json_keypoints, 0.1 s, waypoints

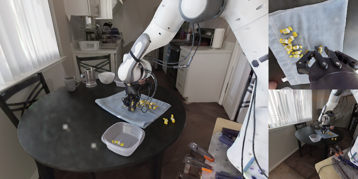R 596 -79 25, -3 1 -100, 28 96 0, 38. Camera 139 568 509, 51 -75 -41, -83 -56 0
{"arm": {"points": [600.0, -79.2, 144.7, 588.2, -106.4, 24.8, 604.3, -50.6, 24.6]}}

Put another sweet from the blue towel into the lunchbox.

{"arm": {"points": [600.6, -80.2, 143.5, 592.1, -108.6, 23.6, 608.3, -52.4, 23.4]}}
